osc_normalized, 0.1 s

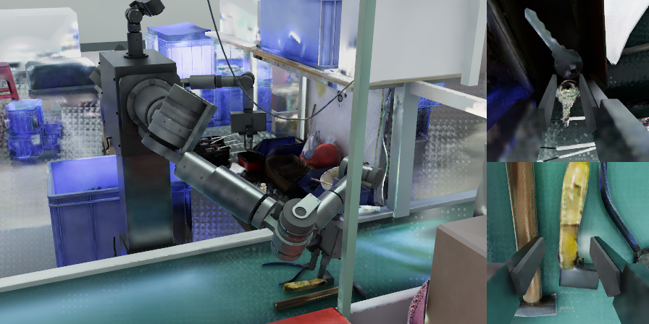R 365 -460 55, -26 -1 -97, -1 100 -1, 39. L 566 520 81, 0 0 -100, -97 24 0, 19. Camera -334 -1657 871, 35 87 -34, 93 -37 0

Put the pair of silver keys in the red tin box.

[0.000, 0.000, 0.000, 0.000, 0.000, 0.000, 0.03, 0.009, -0.001, -0.013, 0.001, 0.002, 0.025, 1.00]
